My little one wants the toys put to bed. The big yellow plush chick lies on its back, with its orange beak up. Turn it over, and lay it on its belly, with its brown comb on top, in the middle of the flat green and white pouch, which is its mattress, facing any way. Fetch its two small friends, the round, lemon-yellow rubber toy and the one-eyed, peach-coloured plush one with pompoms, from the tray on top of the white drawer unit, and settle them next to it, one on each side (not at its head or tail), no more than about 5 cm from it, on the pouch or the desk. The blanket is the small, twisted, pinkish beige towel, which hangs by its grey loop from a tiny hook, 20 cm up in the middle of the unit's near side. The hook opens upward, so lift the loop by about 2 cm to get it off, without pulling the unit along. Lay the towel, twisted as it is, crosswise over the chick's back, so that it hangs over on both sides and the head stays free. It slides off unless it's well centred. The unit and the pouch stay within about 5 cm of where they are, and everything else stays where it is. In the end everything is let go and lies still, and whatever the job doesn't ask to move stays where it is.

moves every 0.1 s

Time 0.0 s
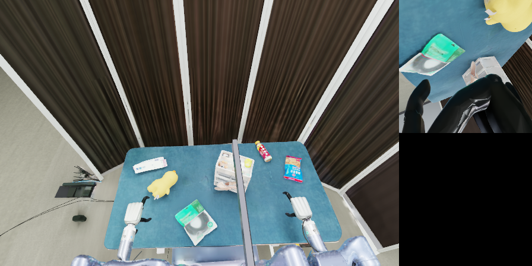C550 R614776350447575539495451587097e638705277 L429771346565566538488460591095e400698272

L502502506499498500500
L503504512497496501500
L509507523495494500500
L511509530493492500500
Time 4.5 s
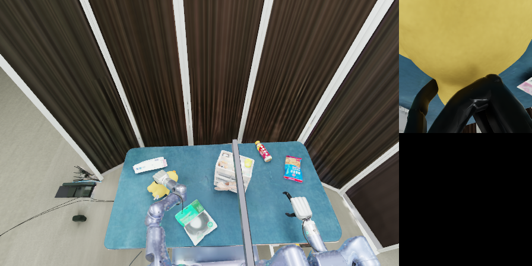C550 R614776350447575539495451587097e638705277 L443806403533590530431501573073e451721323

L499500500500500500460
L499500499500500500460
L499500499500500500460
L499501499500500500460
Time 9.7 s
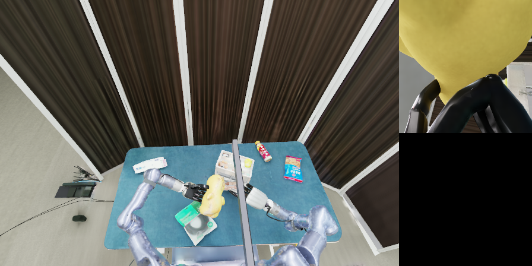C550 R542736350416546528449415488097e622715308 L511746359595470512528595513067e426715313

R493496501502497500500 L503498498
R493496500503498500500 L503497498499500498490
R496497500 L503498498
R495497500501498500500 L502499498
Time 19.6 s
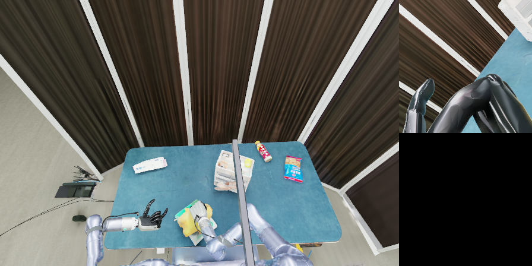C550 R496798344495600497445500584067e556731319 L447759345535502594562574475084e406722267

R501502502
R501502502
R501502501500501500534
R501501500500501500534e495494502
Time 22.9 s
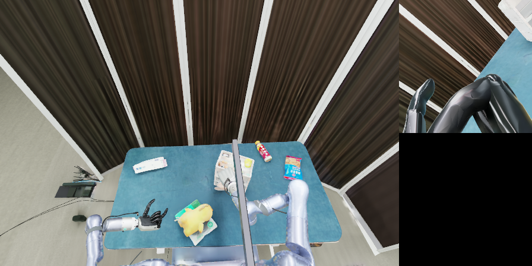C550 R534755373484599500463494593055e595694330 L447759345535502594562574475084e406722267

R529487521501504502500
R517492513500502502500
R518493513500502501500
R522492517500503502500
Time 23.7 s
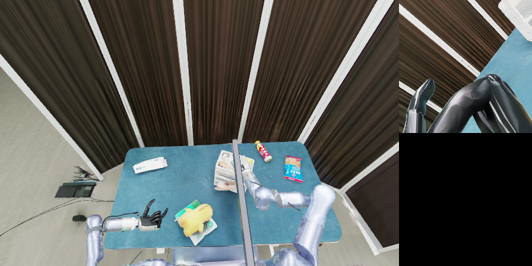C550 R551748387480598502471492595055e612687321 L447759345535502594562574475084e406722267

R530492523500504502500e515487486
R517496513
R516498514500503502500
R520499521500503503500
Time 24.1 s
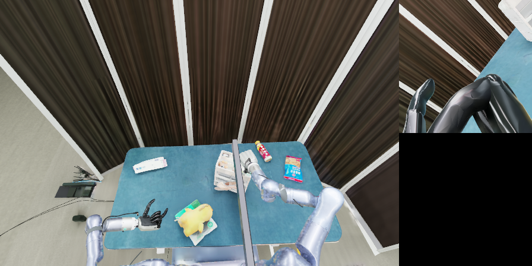C550 R560747395478597503475491597055e616684318 L447759345535502594562574475084e406722267

R526499524501505502500
R515499514
R510501511500501501500
R510503513500502502500
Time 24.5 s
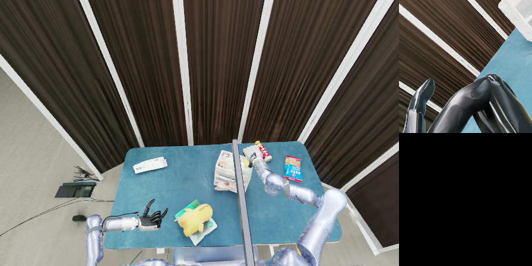C550 R567746402476597505480490597055e617685316 L447759345535502594562574475084e406722267

R512503513500503502500
R508504509
R506503507500501501500
R505503506
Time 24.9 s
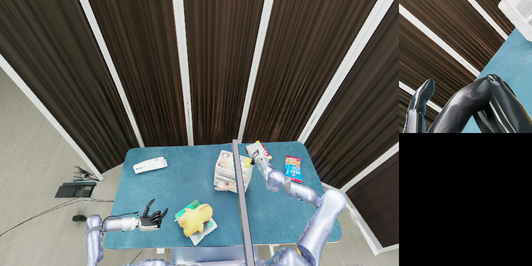C550 R570747406474596506483489598055e618686316 L447759345535502594562574475084e406722267

R504503505499501501500
R503504505
R502504505500501501500
R502503504
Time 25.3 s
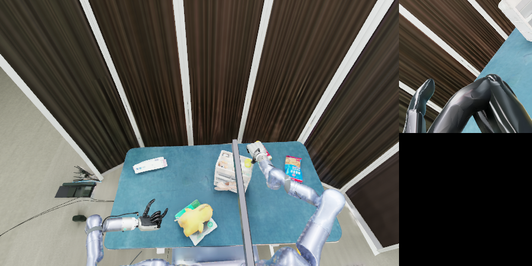C550 R572748408473596506484490598055e617687317 L447759345535502594562574475084e406722267

R502502503
R501502502
hold
hold
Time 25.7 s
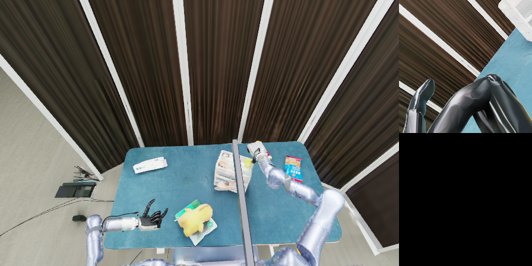C550 R572749409473596506485490598055e617688317 L447759345535502594562574475084e406722267

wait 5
R500504500
R501508500
R501516499
R501521500
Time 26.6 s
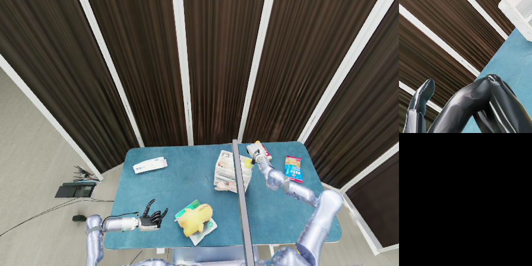C550 R572752409473596506484489598055e618690317 L447759345535502594562574475084e406722267

R501524499
R501523499
R500520499
R500517500
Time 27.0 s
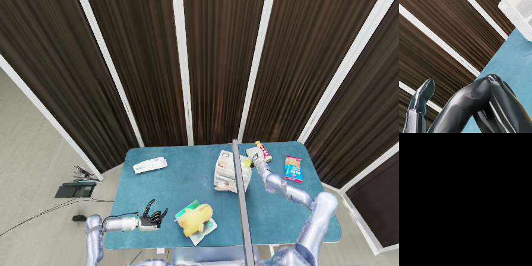C550 R572762409473596506484489598055e617698318 L447759345535502594562574475084e406722267

R500511500
R500508499
R501505499499501500460
R502503499499501500460
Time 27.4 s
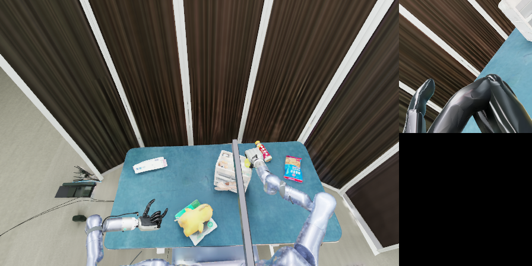C550 R572764409473596506484489598049e617700318 L447759345535502594562574475084e406722267

R502502500500501500460
R502502500500501500460
R502502499500501500460
R502499499
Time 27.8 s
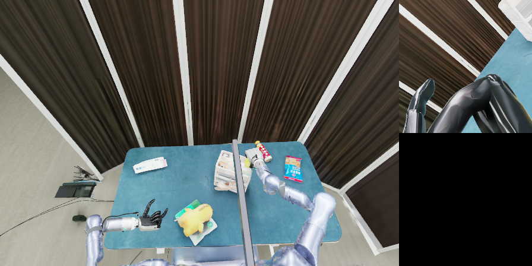C550 R572764409473596507485489598049e617700318 L447759345535502594562574475084e406722267

R502497499
R501490499
R500484500
R500474502
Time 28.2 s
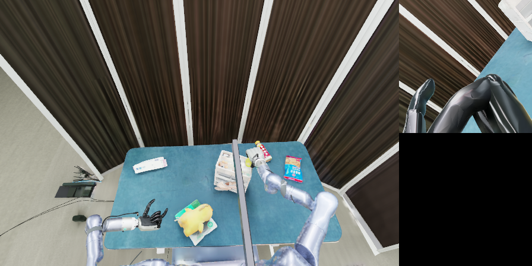C550 R573760408473596505485490598049e617696318 L447759345535502594562574475083e406722267

R498467502e499468500
R498465502e498467499
R498469501
R498478500
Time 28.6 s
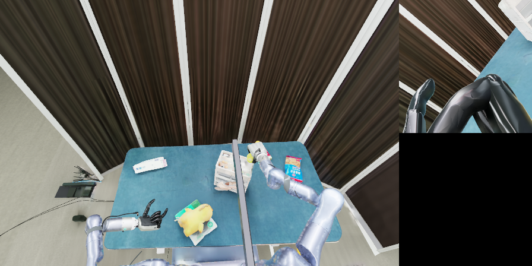C550 R573749409474596506486490598049e617686317 L447759345535502594562574475083e406722267

R497483501
R497491501
R496495501
R497498500
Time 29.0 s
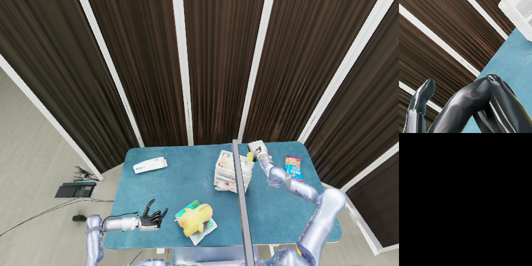C550 R573746409473596506486490598049e617683317 L447759345535502594562574475083e406722267

R497498501
R498498501
R498497501
R498498501
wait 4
R496499494500498500490
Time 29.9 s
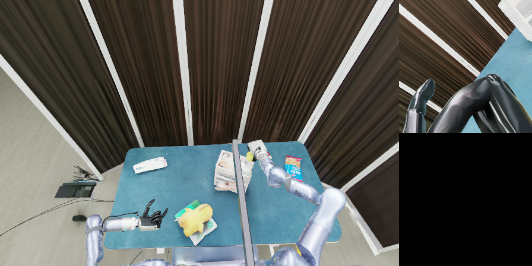C550 R572745409473596506485489598049e617683316 L447759345535502594562574475083e406722267

R493498488
R487497480499496500490
R483497474499494500490
R485498478500495500490
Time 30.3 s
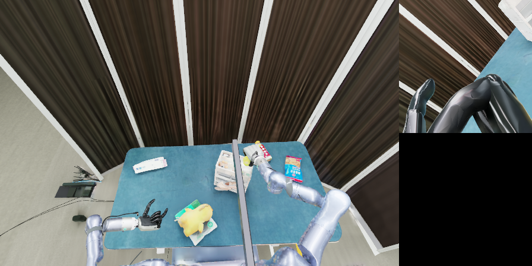C550 R565744400472596503478490597049e618681315 L447759345535502594562574475083e406722267

R484500480500495499490
R479501479500494499490
R474502477500494500490
R484501486500496500490
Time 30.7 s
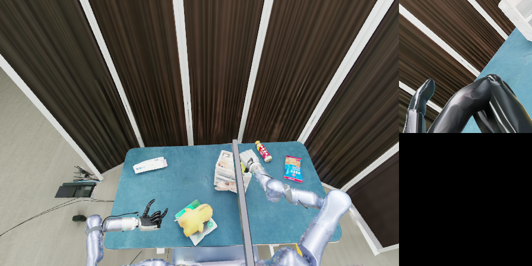C550 R557745391472596501470490595049e618681315 L447759345535502594562574475083e406722267

R481503488500496499490
R475505485500495499490
R467507481499493500490
R481505488499496500490
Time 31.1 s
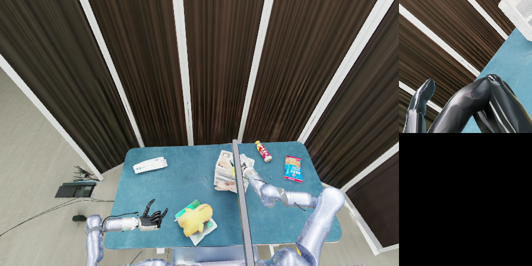C550 R547746385473596499463490592049e615683318 L447759345535502594562574475083e406722267

R480507490500496500490
R474510490500495499490
R466512486499493499490e480505516
R478507491500496500490e486501510
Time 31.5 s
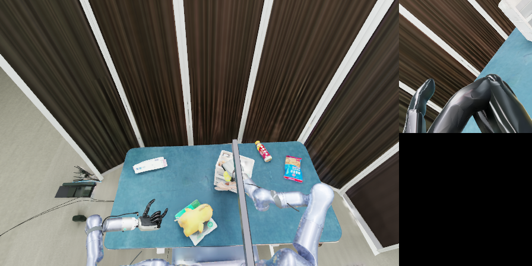C550 R536749381473596497457491590049e609686323 L447759345535502594562574475083e406722267

R479508492500496499490
R474512492500495499490
R467514490499494500490
R479509494499497500490
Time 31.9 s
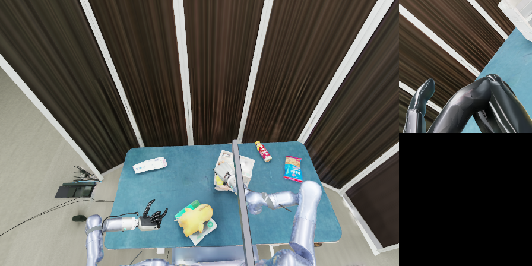C550 R525753377473596495451491587049e602690327 L447759345535502594562574475083e406722267

R479510495500496499490
R474514496500495499490
R468517493499494500490
R479511495500496500490
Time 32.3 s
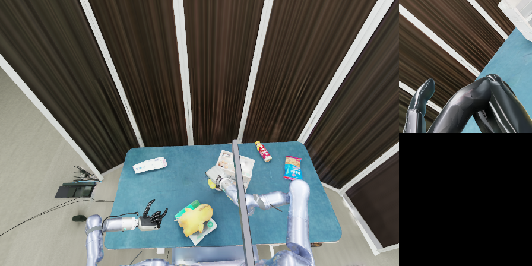C550 R515758375474596493445491583049e595695330 L447759345535502594562574475083e406722267

R479513495500496499490
R474516497500495499490
R468519494499494500490
R479513496499496500490
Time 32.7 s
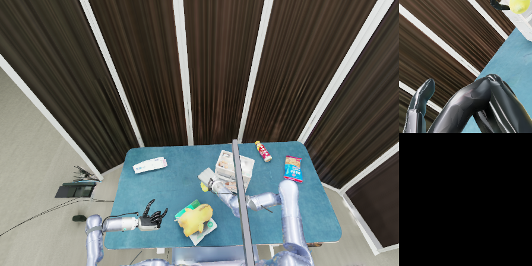C550 R505764374474596491440491580049e587700332 L447759345535502594562574475083e406722267

R480515496499496500490
R475519498500495499490
R469522495500493499490e476511502
R479515496500495500490
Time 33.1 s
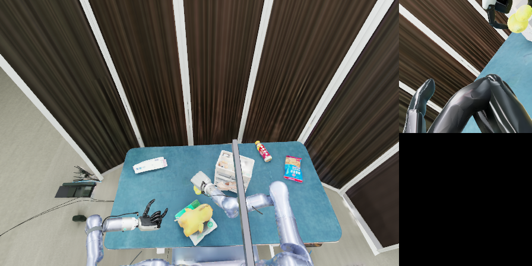C550 R495770373475596489435492575049e580704333 L447759345535502594562574475083e406722267

R482516497500495499490
R478522499500495499490
R473526496499493500490
R482518496499495500490
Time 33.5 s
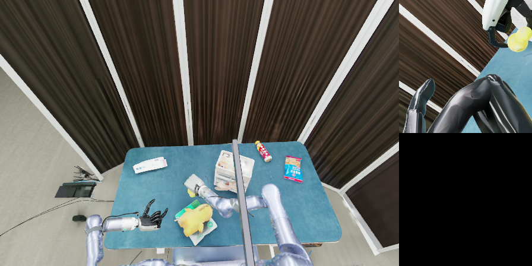C550 R486778372476596487429492570049e573710332 L447759345535502594562574475083e406722267

R485519497499495499490
R481525499500494499490
R478531497500493500490
R485521496499495500490
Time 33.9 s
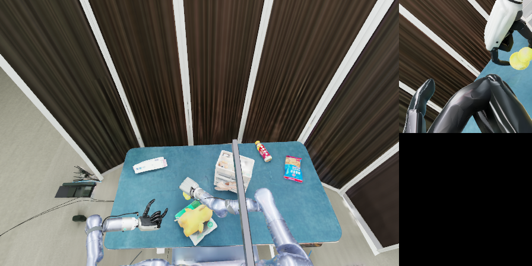C550 R479787372477596486425492565049e569715330 L447759345535502594562574475083e406722267

R490523497499494499490
R490529499500493500490
R489536496499493499490
R492537495499494499490e489523487
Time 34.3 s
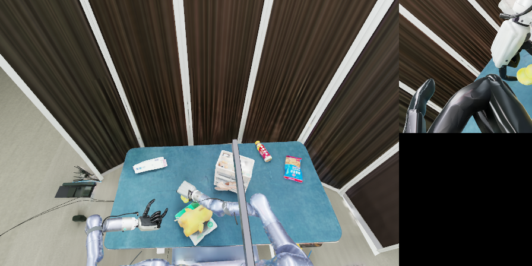C550 R474799372479596483419493558049e565724326 L447759345535502594562574475083e406722267

R495536495500494500490
R499526495500495499490
R502521494
R502520496
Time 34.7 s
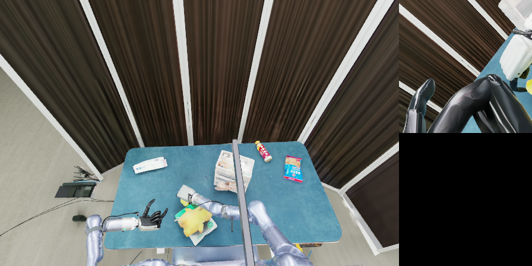C550 R474809371480596482416493554049e563732321 L447759345535502594562574475083e406722267

R503518496
R501513495e496504495
R501507498e496499500
R502504501503499498490
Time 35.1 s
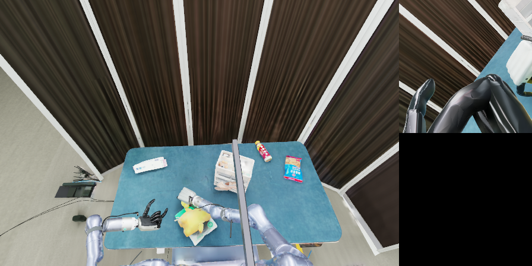C550 R474814369480596481416493554049e561735318 L447759345535502594562574475083e406722267

R501502501501500500514
R501502499500500500514
R501502500500500500510
hold
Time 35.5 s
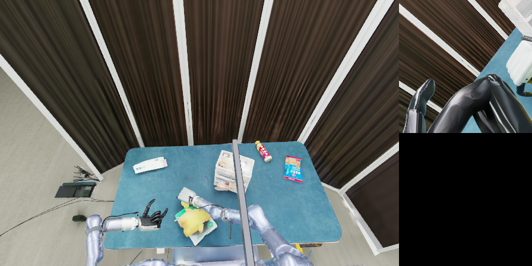C550 R474814369480596482416493554050e561735318 L447759345535502594562574475083e406722267

Re499496503
Re499496503
R502496502
R500494500
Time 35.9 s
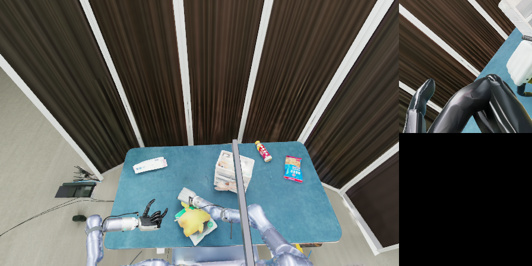C550 R474814369481596482416493554050e562734319 L447759345535502594562574475083e406722267

R501486500
R500479500
R501474502
R502472502e500465519
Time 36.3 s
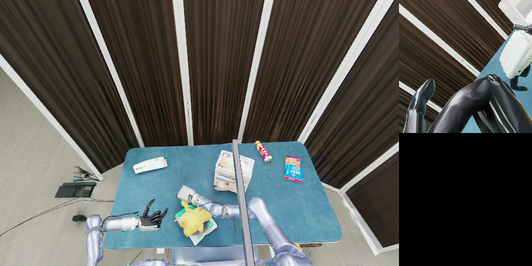C550 R474805368480596482416493554050e564726324 L447759345535502594562574475083e406722267

R501478502e498471514
R502485504
R502494501
hold
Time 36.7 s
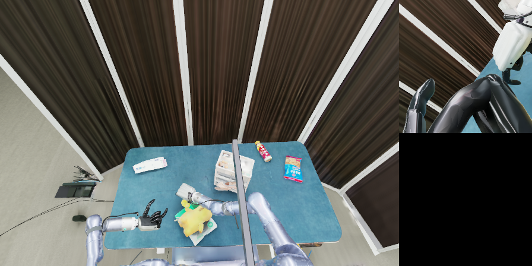C550 R474799369480596482416493554050e564719328 L447759345535502594562574475083e406722267

hold
hold
hold
hold
